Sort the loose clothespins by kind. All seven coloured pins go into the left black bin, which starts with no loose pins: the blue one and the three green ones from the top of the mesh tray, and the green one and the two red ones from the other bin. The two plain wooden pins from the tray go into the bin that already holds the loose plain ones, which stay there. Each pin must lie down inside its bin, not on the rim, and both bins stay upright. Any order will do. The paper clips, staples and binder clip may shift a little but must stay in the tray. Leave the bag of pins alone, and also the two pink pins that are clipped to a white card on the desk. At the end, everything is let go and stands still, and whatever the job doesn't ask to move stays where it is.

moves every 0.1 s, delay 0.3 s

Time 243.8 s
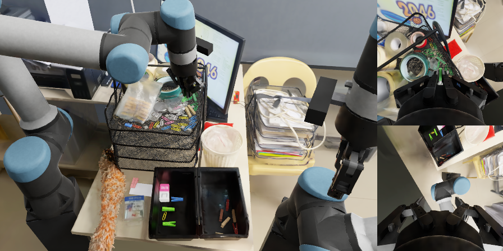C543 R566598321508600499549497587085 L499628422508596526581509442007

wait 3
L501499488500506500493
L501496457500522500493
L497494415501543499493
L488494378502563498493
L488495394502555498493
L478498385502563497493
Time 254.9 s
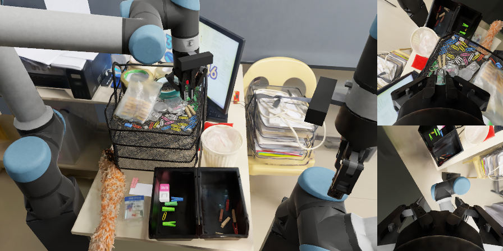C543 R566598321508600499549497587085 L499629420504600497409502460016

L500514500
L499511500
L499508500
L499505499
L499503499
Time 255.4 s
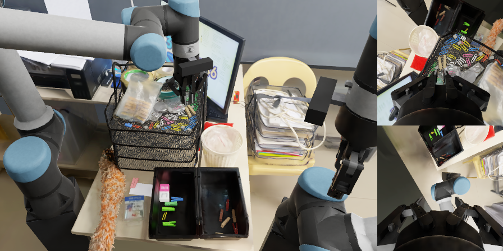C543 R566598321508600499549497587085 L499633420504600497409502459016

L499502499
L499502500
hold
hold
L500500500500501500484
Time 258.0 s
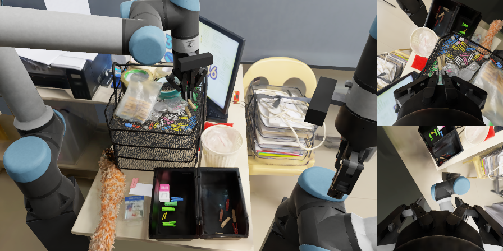C543 R566598321508600499549497587085 L499629419504600497408502460007

hold
L501498498500499500493
L502496492500496500493
L503492484499493501493
L504487474499488502493
L505483464498484503493
L504478455498480503493
L504475447498476504493
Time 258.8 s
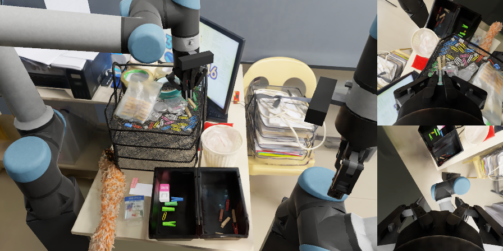C543 R566598321508600499549497587085 L499627418504600497409502458007

L502472442498474504493
L499470439499472505493
L497469438499471505493
L494469439500471505493
L492470442500472505493
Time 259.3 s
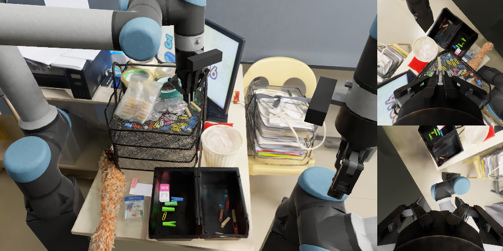C543 R566598321508600499549497587085 L500621405501600495420498440007

L490472447500475505493
L490476454500478505493
L490480462500482504493
L492486472500486503493
L495491481500491502493
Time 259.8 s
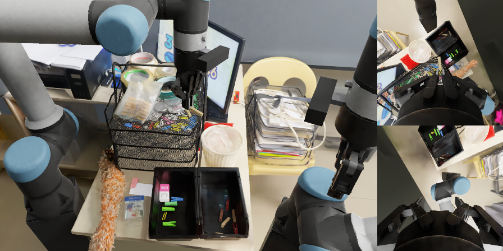C543 R566598321508600499549497587085 L499611387498600495441494419007

L497495489500495501493
L499498494
L500499497
L500500498
hold
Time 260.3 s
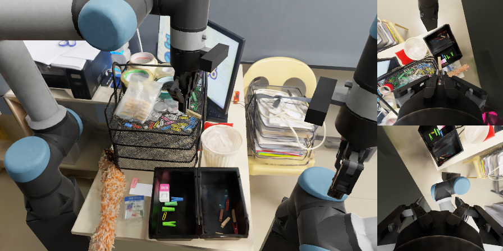C543 R566598321508600499549497587085 L497607380496600494453493412007

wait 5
L502503500501499500493
L507511499501496501493
L515523497503491501493
L525539495504486502493
L534556492506480503493
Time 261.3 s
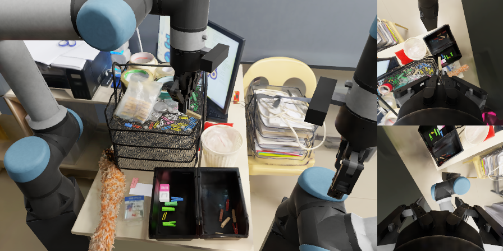C543 R566598321508600499549497587085 L497607379495600494454493412007

L540572490507475503493
L543586489509470503493
L544597488510466502493
L541606488511463502493
L537612488512462501493
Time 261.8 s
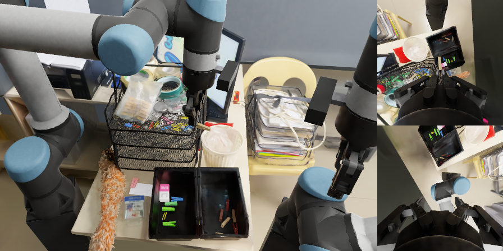C543 R566598321508600499549497587085 L504619377494600498469496405007

L531615489513461500493
L524615490513462500493
L517611492513463499493
L510604494512465498493
L505595496511468498493
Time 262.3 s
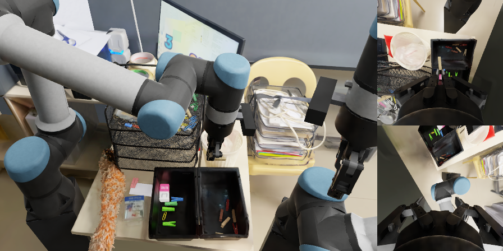C543 R566598321508600499549497587085 L516650373492599506506507400007

L501582498510473497493
L499567499508478498493
L498549500506484498493
L498532500504490499493
L498519501503494499493
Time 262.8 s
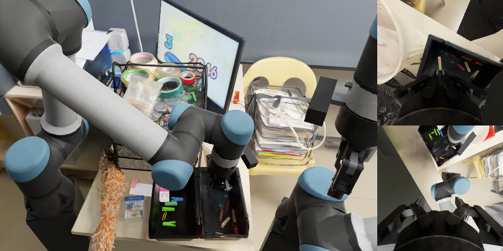C543 R566598321508600499549497587085 L520679371490598515540518410007

L498511501502497500493
L499507501
L499505501
L499504501
L499503501
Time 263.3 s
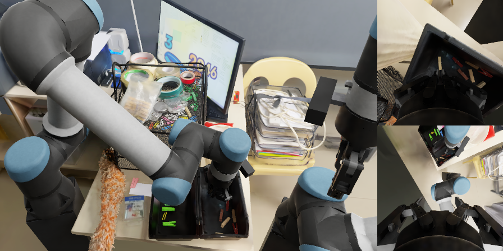C543 R566598321508600499549497587085 L520688371489598518550520416007

hold
hold
hold
hold
hold
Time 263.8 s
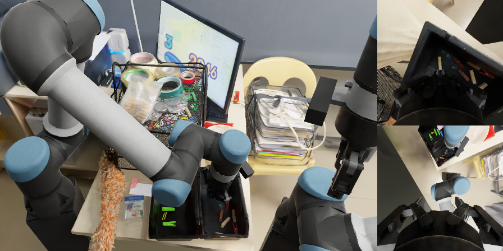C543 R566598321508600499549497587085 L519690371489598518551521416007

hold
L501497500499500500514
L501496500499500500509
L501496500499500500509
L501496500500500500509
L501496500
L501497500
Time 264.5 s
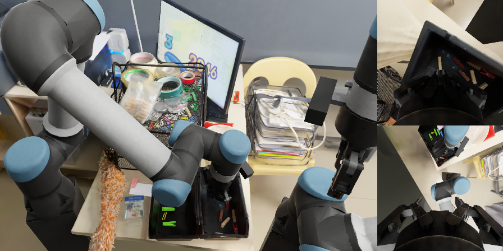C543 R566598321508600499549497587085 L519690371489598518550521416012

L501497500
L501498500
hold
hold
hold
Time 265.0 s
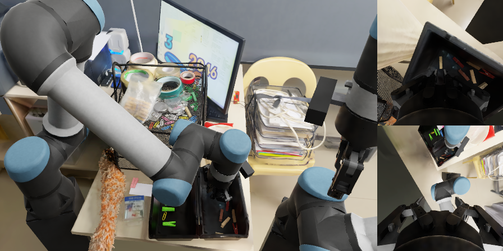C543 R566598321508600499549497587085 L519689371489598518550521416016

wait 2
L501500499499502499500
L505500497497507499500
L510501494494514498500
L516501490491523497500
L521500487488530495500
L524500486487536494500
L526499485487538492500
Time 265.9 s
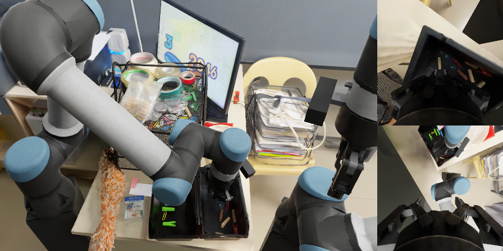C543 R566598321508600499549497587085 L521688370491598517546519413016

L525499486489538492500
L522499488491534492500
L517499491493526493500
L510501495496517496500
L505502497498510498500
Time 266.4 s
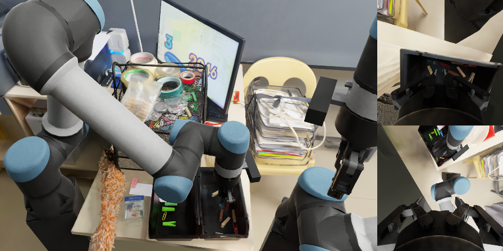C543 R566598321508600499549497587085 L528687366502600505513505401016

L502503499499505499500
L500504500
L499504500
L499504500
L499503500
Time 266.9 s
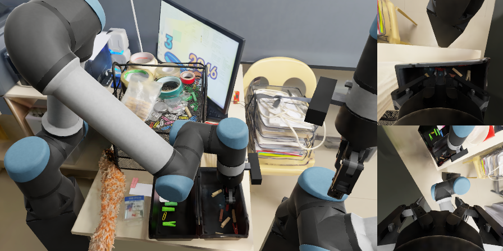C543 R566598321508600499549497587085 L532686364508600500495500400016

L499502500
hold
hold
hold
hold
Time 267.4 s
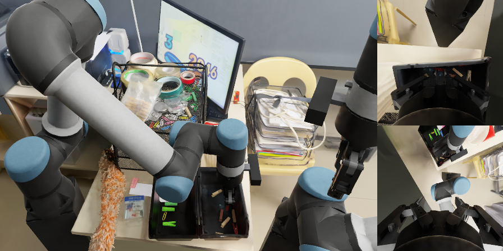C543 R566598321508600499549497587085 L532687364508600500494500400016

L500501500500500500533
L500504501500500500533
L500506501500500500533
L500508501500500500532
L501511501500500500518
L501513500
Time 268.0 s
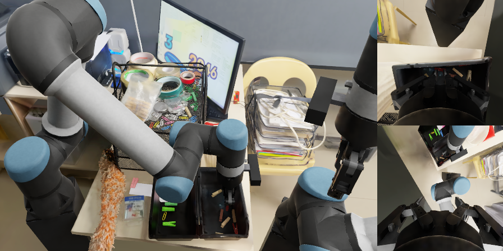C543 R566598321508600499549497587085 L532688364507600500495500400023

L501514500
L501514500
L501512500
L500509500
L500506500
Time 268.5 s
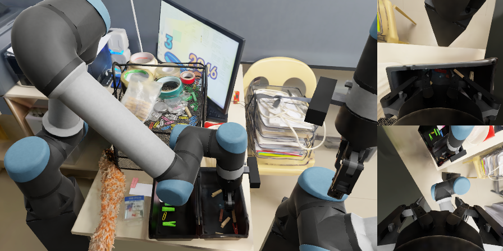C543 R566598321508600499549497587085 L532691365507600500495500400049

L500503500
hold
hold
hold
hold
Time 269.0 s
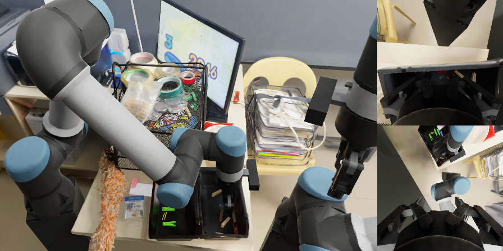C543 R566598321508600499549497587085 L532694365507600500495500400049

hold
L500500500500500500460
L500500500500500500460
L500500500500500500460
hold
L500499500500500500465
L499498500500500500464
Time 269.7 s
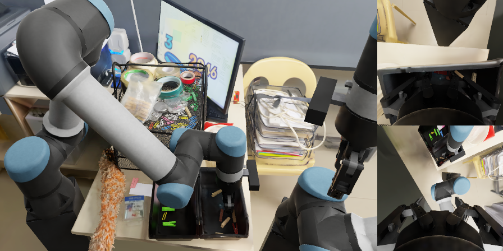C543 R566598321508600499549497587085 L532694364507600500495500400042

L499498500500500500464
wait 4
L500493500
L500488500
L500482500
L501478500
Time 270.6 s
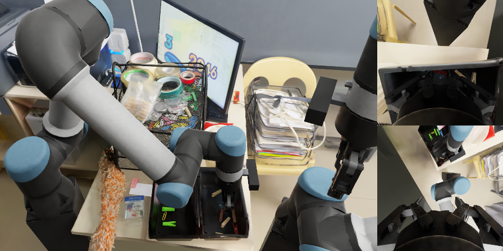C543 R566598321508600499549497587085 L532693365507600500495500400036

L501480500
L501485499
L501490499
L502495499
L502497499
